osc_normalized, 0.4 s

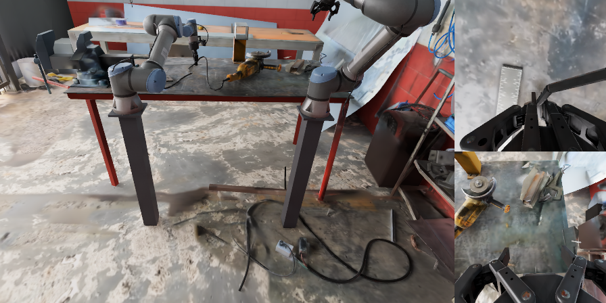R 380 -558 1300, 46 -1 -89, 0 -100 1, 88. L 837 216 910, 2 -8 -100, -96 -28 1, 10. Camera -1255 0 1493, 82 -2 -57, -1 -100 2

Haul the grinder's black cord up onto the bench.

[0.000, 0.000, 0.000, 0.000, 0.000, 0.000, -1.00, -0.005, 0.006, 0.028, 0.001, -0.004, -0.009, -0.18]
